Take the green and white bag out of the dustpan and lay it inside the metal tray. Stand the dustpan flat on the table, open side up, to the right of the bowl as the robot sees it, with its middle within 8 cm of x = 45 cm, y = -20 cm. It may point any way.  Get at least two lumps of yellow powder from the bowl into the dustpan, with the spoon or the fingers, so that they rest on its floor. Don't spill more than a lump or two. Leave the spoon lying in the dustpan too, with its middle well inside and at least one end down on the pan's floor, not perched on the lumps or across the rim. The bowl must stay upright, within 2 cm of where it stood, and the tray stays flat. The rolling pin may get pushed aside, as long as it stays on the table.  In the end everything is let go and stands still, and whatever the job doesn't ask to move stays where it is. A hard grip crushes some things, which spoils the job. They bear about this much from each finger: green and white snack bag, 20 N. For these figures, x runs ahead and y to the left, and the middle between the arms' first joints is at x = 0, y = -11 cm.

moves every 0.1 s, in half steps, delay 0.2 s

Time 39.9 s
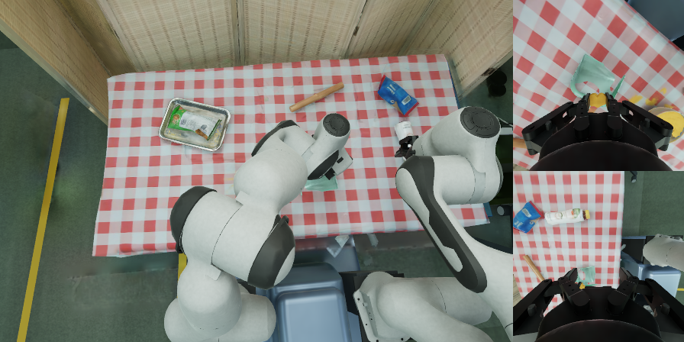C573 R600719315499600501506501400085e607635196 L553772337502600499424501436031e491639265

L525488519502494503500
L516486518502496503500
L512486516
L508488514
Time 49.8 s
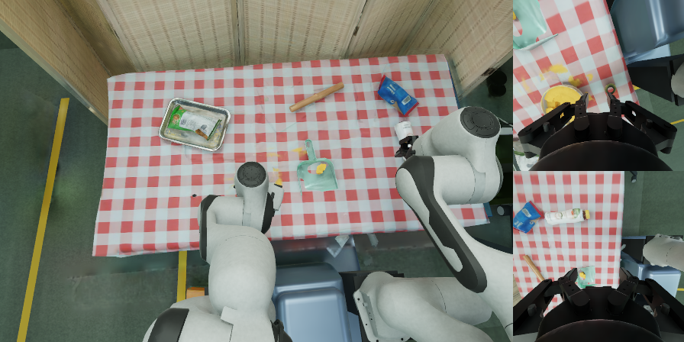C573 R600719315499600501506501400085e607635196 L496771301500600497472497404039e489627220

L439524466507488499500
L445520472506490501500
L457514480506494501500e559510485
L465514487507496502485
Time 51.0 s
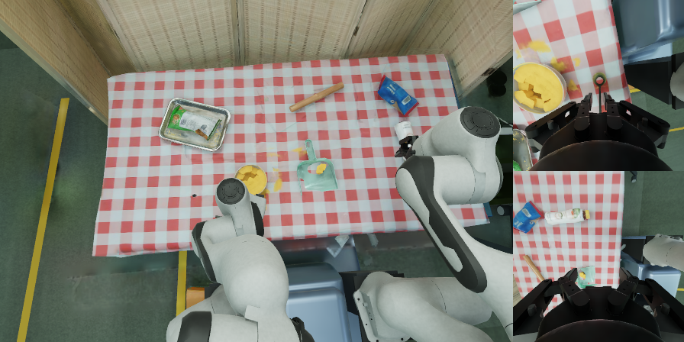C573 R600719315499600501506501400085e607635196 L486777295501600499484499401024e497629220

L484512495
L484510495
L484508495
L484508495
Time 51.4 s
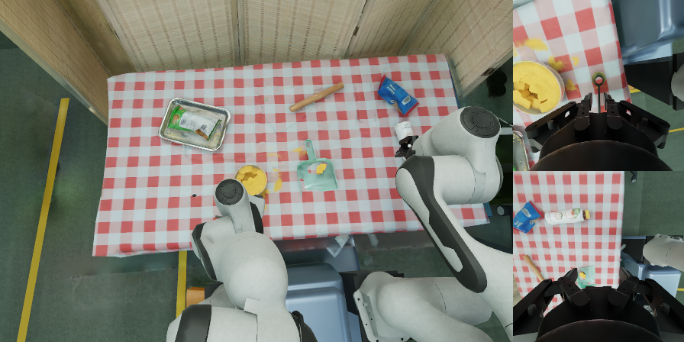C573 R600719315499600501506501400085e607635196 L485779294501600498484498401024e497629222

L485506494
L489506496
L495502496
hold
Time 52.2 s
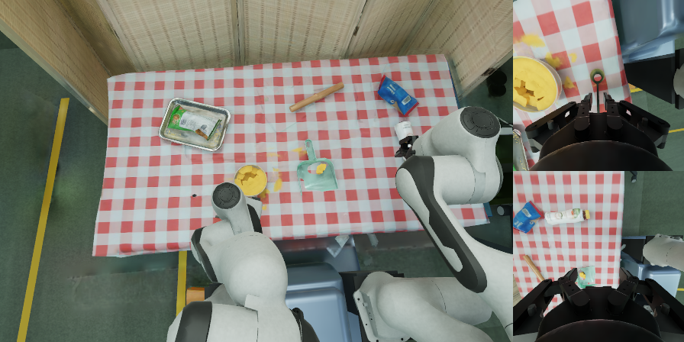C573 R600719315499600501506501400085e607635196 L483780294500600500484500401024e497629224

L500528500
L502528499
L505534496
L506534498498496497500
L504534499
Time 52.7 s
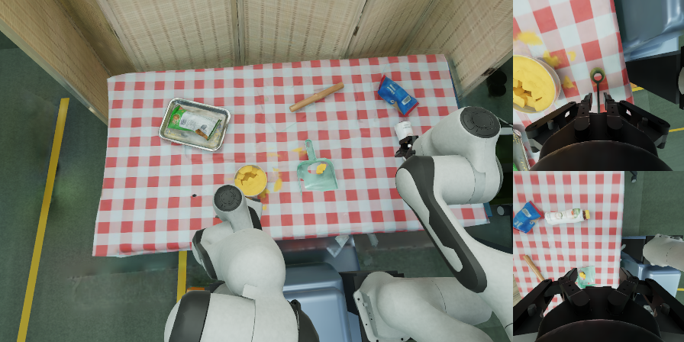C573 R600719315499600501506501400085e607635196 L482782294499600501483501401024e496629228

L506532501496496498500
L507526499496494498500
L508524501499494498500
L510522503
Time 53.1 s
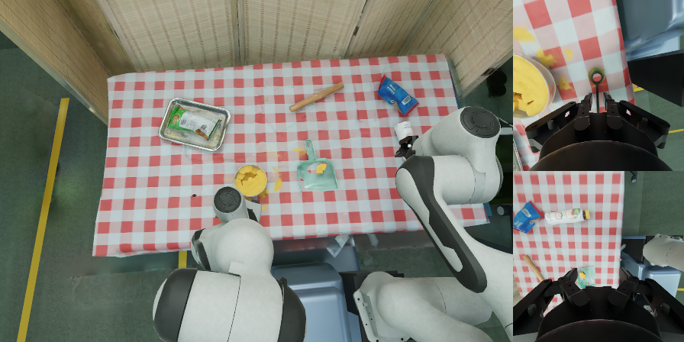C573 R600719315499600501506501400085e607635196 L482786293499600501483501401024e491629235

L508516504
L507512502
L505510504
L505508504
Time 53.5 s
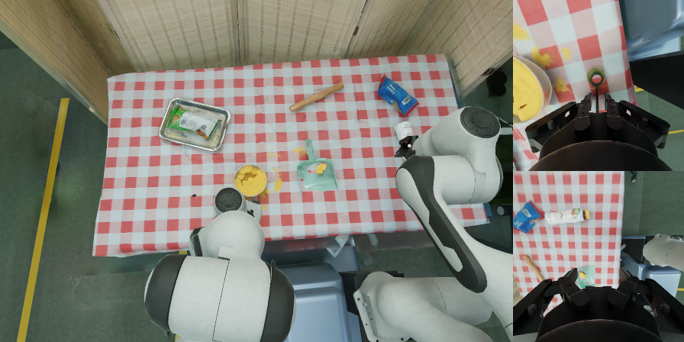C573 R600719315499600501506501400085e607635196 L482789293499600500484500401024e488629241

L505506504
L505506504
L505504504e481500507
L505502504e481500505
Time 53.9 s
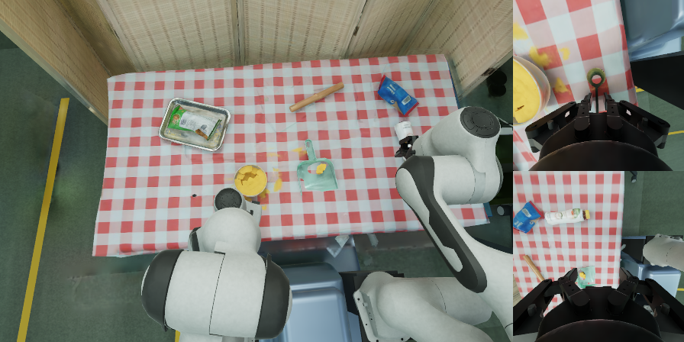C573 R600719315499600501506501400085e607635196 L482790293499600500484500401024e486629243

L505502504e482500503
L504502502499498498476e486500501
L503502500500498500476e487500500
L500502500500500500479
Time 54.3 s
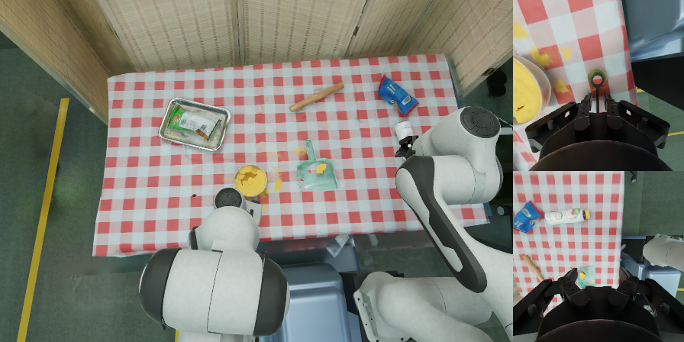C573 R600719315499600501506501400085e607635196 L483790293500600501485500401022e485630243

L500502497500500500488
L500502497498500501494
L499502496498500501494
L496502495498500501494
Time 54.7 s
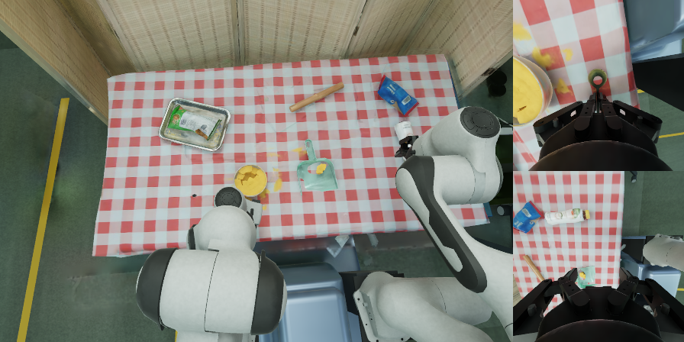C573 R600719315499600501506501400085e607635196 L483790294500600501485501401006e484630243

L496502495
L496502495
L496502495
L496502495
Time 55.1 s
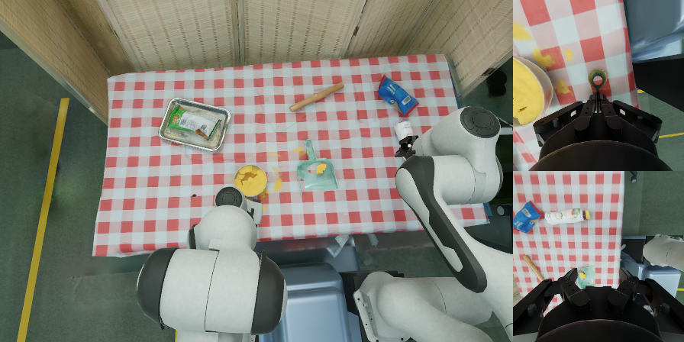C573 R600719315499600501506501400085e607635196 L483790294500600501485501401006e485630244

L496502495
L496502495
L496502495
L496502495
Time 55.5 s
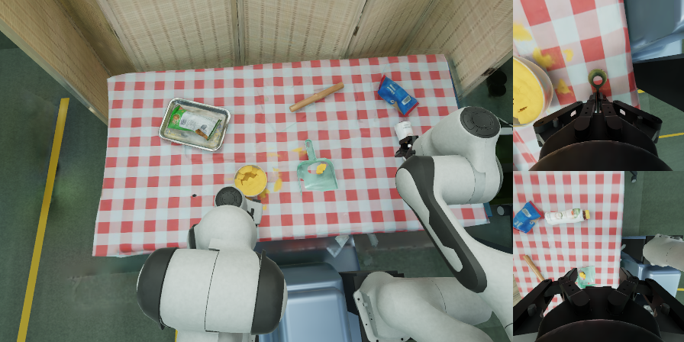C573 R600719315499600501506501400085e607635196 L483790294500600501485501401006e485630244

L496502495
L496502495
L496502495
L496502495
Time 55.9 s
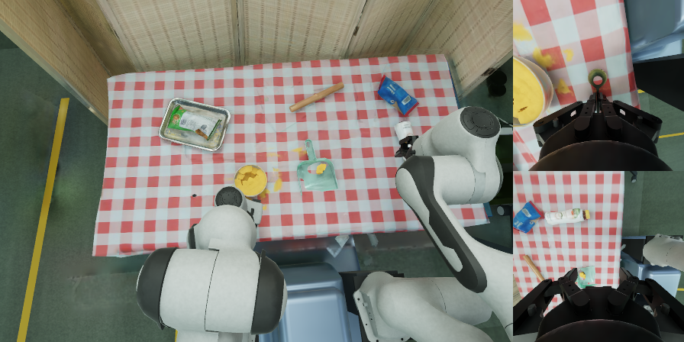C573 R600719315499600501506501400085e607635196 L483790294500600501485501401006e484630244

L497502492
L497502492
L497502492
L497502492
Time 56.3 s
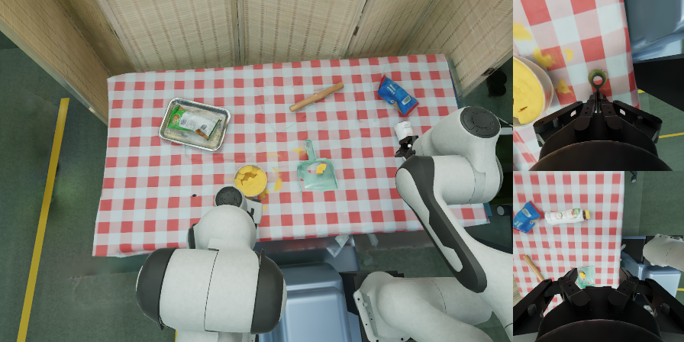C573 R600719315499600501506501400085e607635196 L483790294500600501485501401006e484630244

L497502492
L495482494
L495464494
L504422499498506501494e687518330
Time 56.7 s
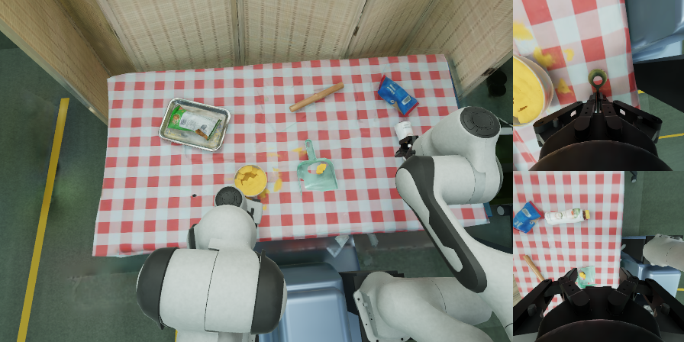C573 R600719315499600501506501400085e607635196 L483790294501600501486501401006e486630243

L513382507502512503494e721542259
L542372538508516504494e702548258
L568370569516520505494e662552278
L582388576519522505494
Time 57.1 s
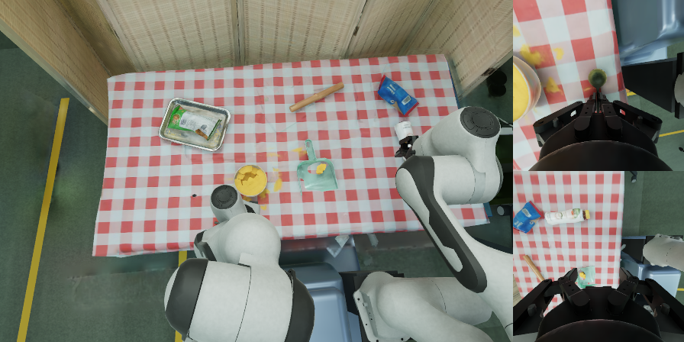C573 R600719315499600501506501400085e607635196 L483787289503600492488493401006e497630235

L582426563515518506494
L579460553510510503494
L584482549504508499494
L565492535
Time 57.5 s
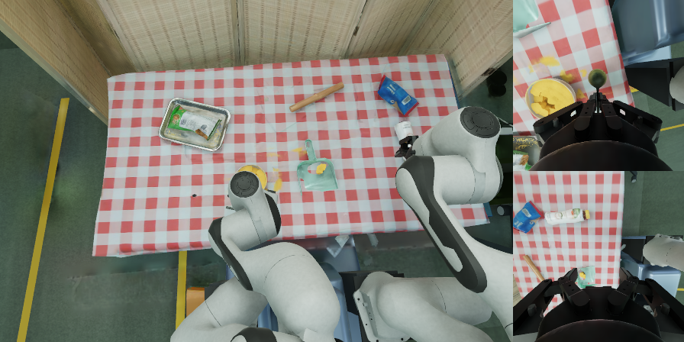C573 R600719315499600501506501400085e607635196 L495773298499600499478498402006e515635213

L569496537500506497494
L573496542
L584496549499506498494
L567496541
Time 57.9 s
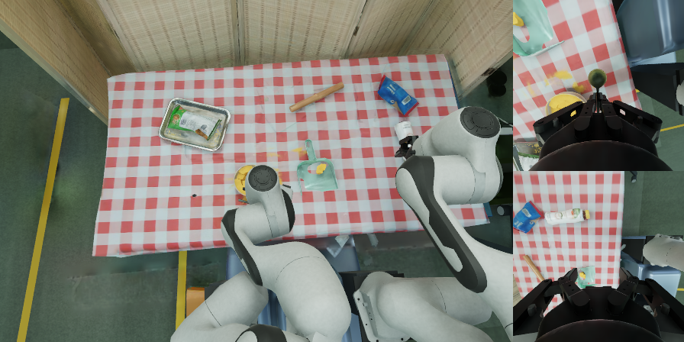C573 R600719315499600501506501400085e607635196 L505772303499600500474500403006e516636213

L570496545500506497494
L574496547502506499494
L585496551502508499494
L570494545503506498494
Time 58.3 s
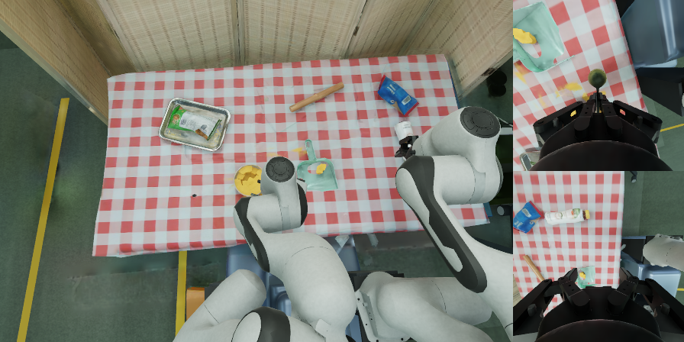C573 R600719315499600501506501400085e607635196 L515772308499600499471499404006e517636218

L571492546503506498494
L574494549503506498494
L584494554503508498494
L567494544503506498494
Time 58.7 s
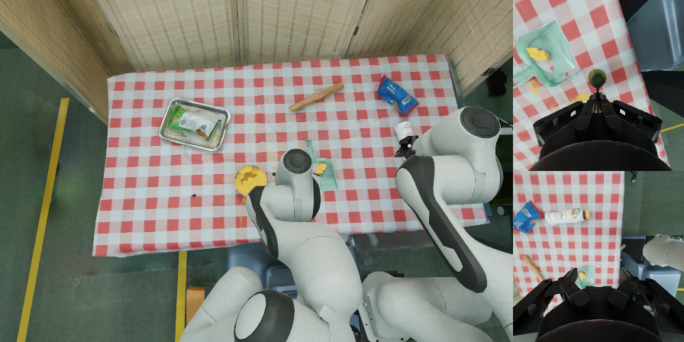C573 R600719315499600501506501400085e607635196 L526772313499600499468499405006e518636223

L567492544502506499494
L570492545501506502494
L579494550501508502494
L560494542502506503494
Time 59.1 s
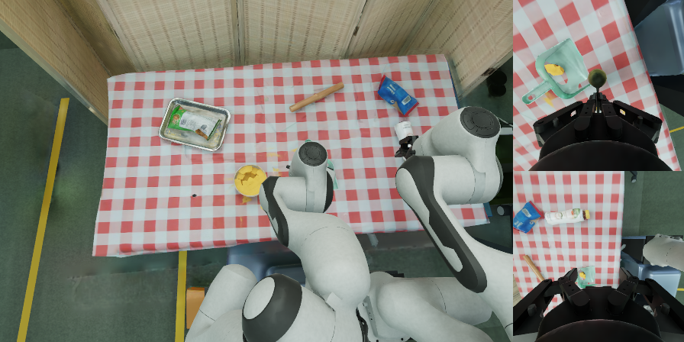C573 R600719315499600501506501400085e607635196 L537773318501600499464500407006e521638228

L555506541502506506494
L548516539502504506494
L547522537502504506494
L543524535502504506494
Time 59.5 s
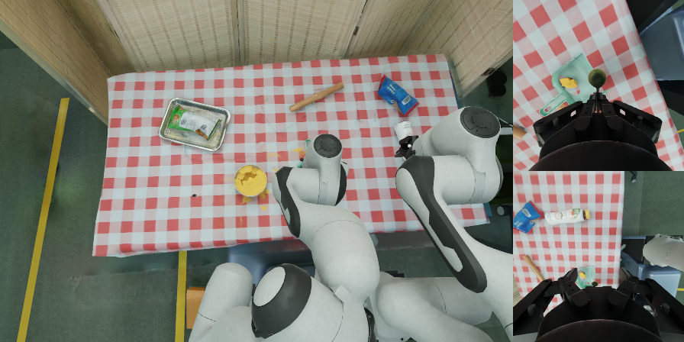C573 R600719315499600501506501400085e607635196 L547772323502600499460500408006e524640231

L537522532502504506494
L529518528
L522516526
L518516524
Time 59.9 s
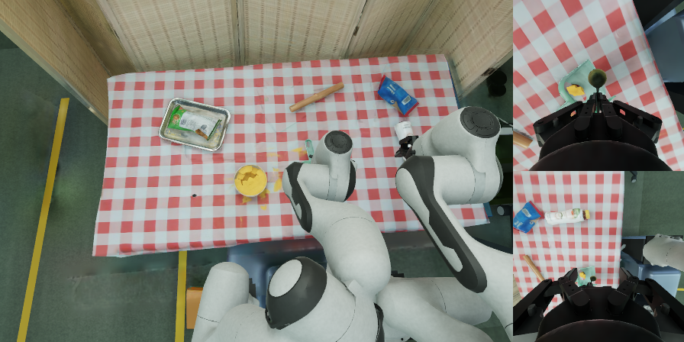C573 R600719315499600501506501400085e607635196 L553775326501600499458499409006e529644233

L516516521
L516518521503502500494
L517518519
L517518519
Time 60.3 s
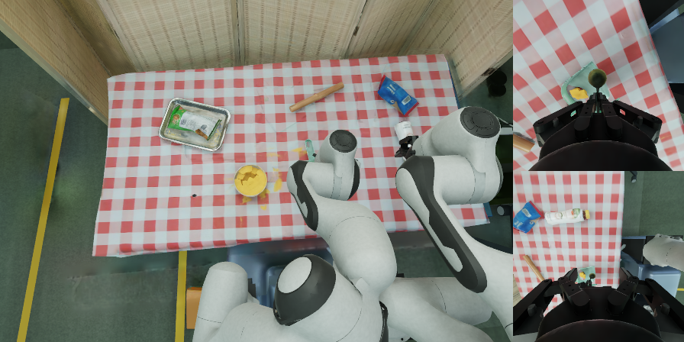C573 R600719315499600501506501400085e607635196 L555777328500600499458499409006e533647234

L513514520503506500494
L509508518504506502494
L505506516
L504504515
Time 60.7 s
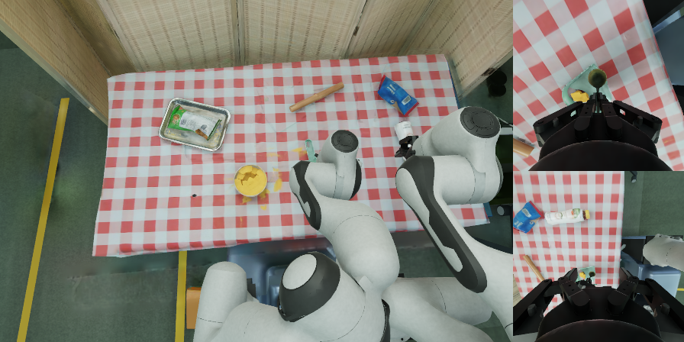C573 R600719315499600501506501400085e607635196 L557779328501600499458499409006e534649235

L505502514
L505502514
L504502512
L502502509
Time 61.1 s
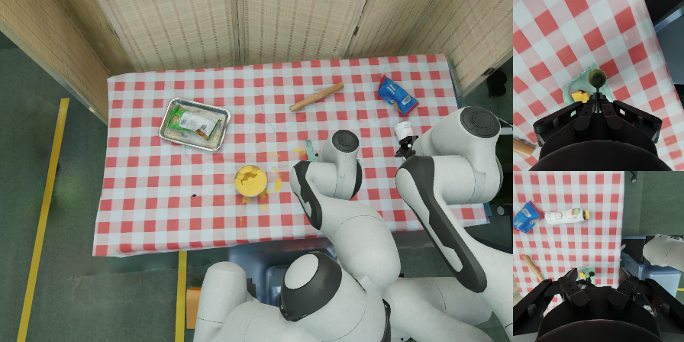C573 R600719315499600501506501400085e607635196 L557779329500600499458500409006e535649235

L499502506
hold
hold
hold
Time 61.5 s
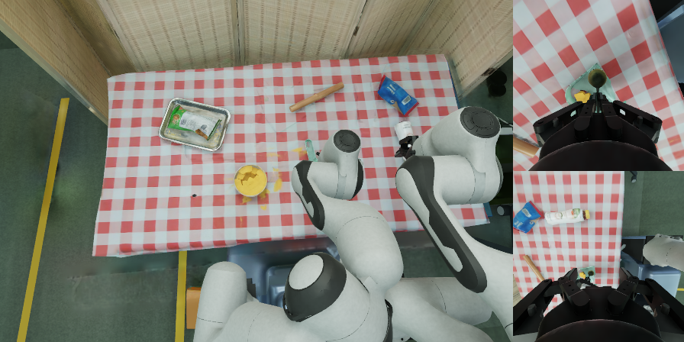C573 R600719315499600501506501400085e607635196 L558780330500600501456500410006e536651235

L499496498
L499496498
L499496498
L500498497
L502498496
L502498496
L502498496
L500512497
L500526497499498498494
L499526498
L496536498
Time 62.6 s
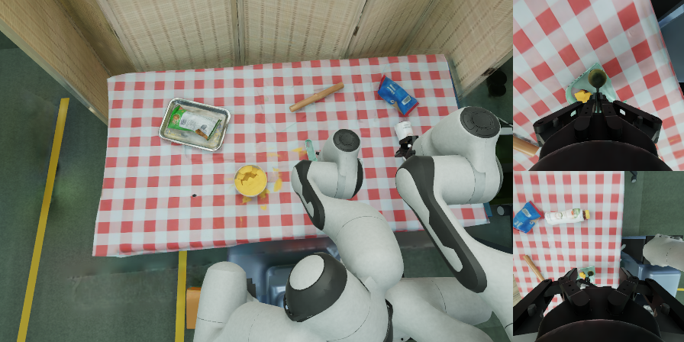C573 R600719315499600501506501400085e607635196 L558780330500600501457501410006e537651235

L494538502
L494538505
L493536508
L496530511
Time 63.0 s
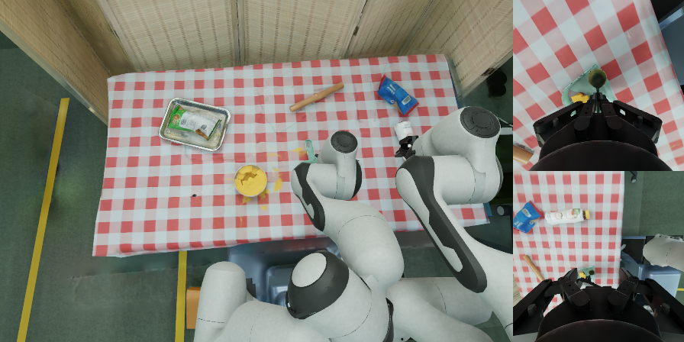C573 R600719315499600501506501400085e607635196 L558783329501600499457499410006e538652236

L498528514
L501528514
L501524514
L500522513
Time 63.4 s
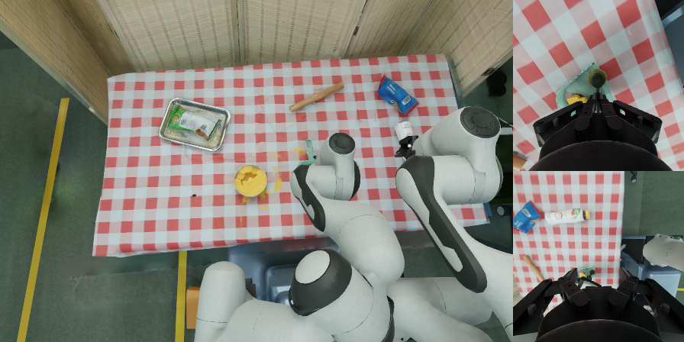C573 R600719315499600501506501400085e607635196 L557786328501600498457498410006e539654237

L498518514
L498516514
L498516514
L500514513
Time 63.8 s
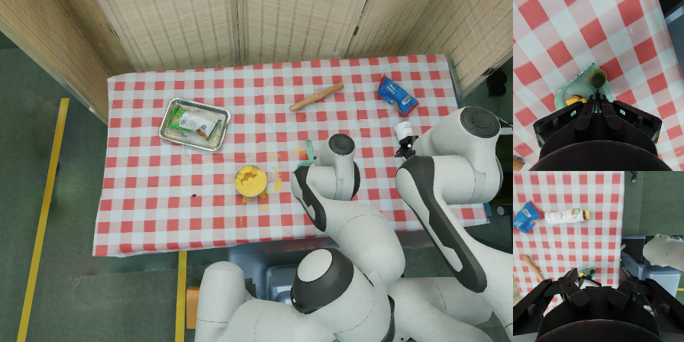C573 R600719315499600501506501400085e607635196 L557788329501600498457498410006e540655237

L500514513
L500512513
L500512513
L499512511504498502514
L498508507501498502509
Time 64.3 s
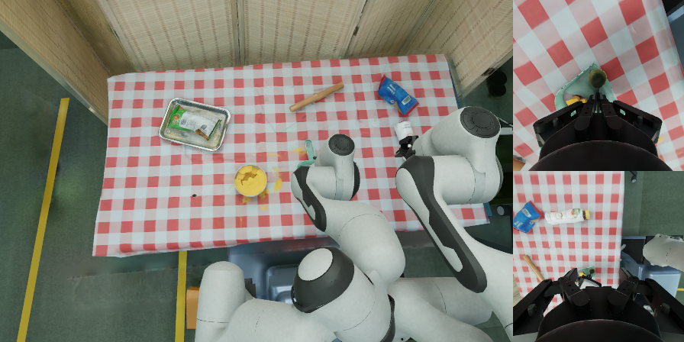C573 R600719315499600501506501400085e607635196 L558788329501600499457499410006e540655238

L498504504501498502508
hold
hold
hold
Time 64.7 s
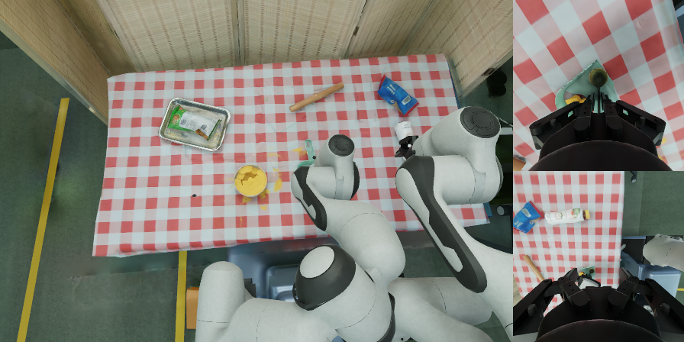C573 R600719315499600501506501400085e607635196 L557790330500600500457500409014e541656238

hold
hold
hold
hold
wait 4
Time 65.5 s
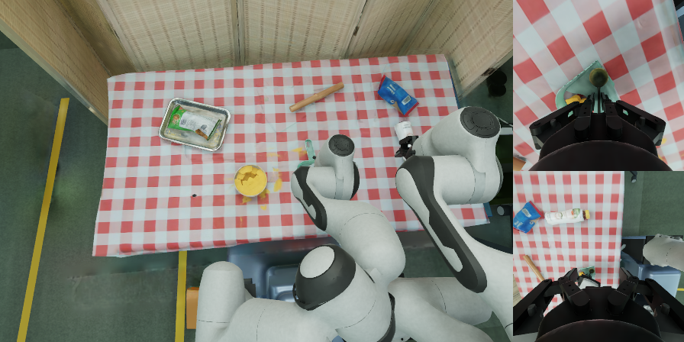C573 R600719315499600501506501400085e607635196 L557790330500600500458500409014e541656238

L500480497
L500460497
L500414497
L499376496
L497348487
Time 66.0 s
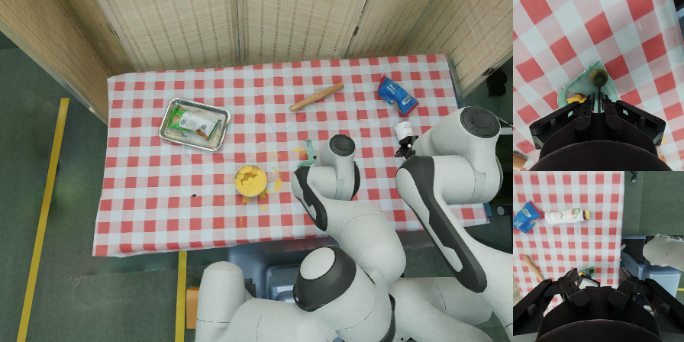C573 R600719315499600501506501400085e607635196 L557788331499600501459501409014e540655237

L497338480492502496500
L492366473491500495540
L488396469489500496540
L484444469490500497540
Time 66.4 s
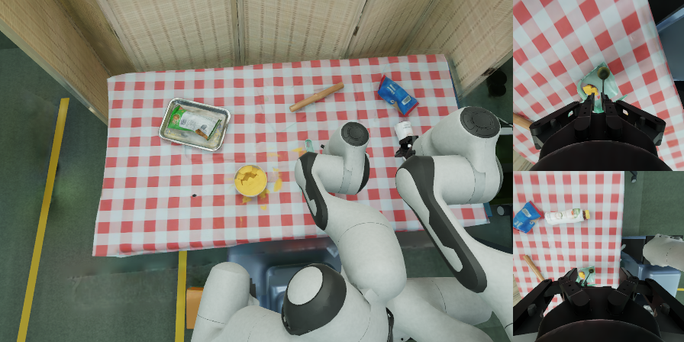C573 R600719315499600501506501400085e607635196 L559767334498600504458503409016e535649231

L482476471490500500540
L482496473491500502540
L483502475491502502540
L483500478491502502533
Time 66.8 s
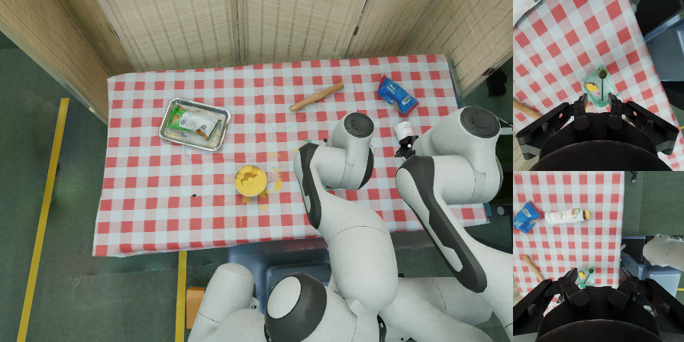C573 R600719315499600501506501400085e607635196 L560757333501600504458503409047e529643228

L484498479493502501525
L488496484494500499516
L493496488496500498508
L497496492
